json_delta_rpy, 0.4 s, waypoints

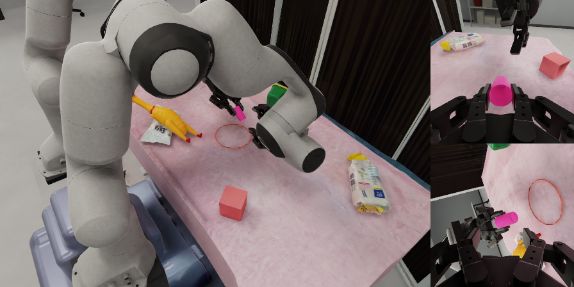R 522 -116 190, 20 92 -35, -32 -28 -91, 62. L 532 1 153, 6 -90 -43, -100 -9 4, 28. Camera -1 -704 843, 38 60 -70, 84 -54 0

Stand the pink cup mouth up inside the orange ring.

{"right": {"position": {"x": -0.4, "y": -7.7, "z": 9.4}, "rotation": {"roll": -14.2, "pitch": 10.6, "yaw": -15.7}}, "left": {"position": {"x": 0.6, "y": 10.4, "z": -19.7}, "rotation": {"roll": 22.9, "pitch": 2.8, "yaw": 4.6}, "grip": 0.00}}
